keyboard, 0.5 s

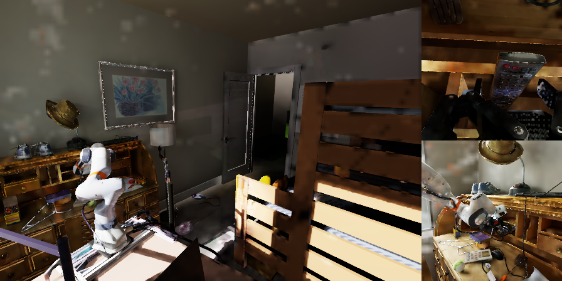R -1190 737 1767, -49 71 50, -68 3 -73, 75. Camera 919, 0 23 97, 100 0 0

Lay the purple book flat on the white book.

> d25 r29 s42 i1 l4 x1
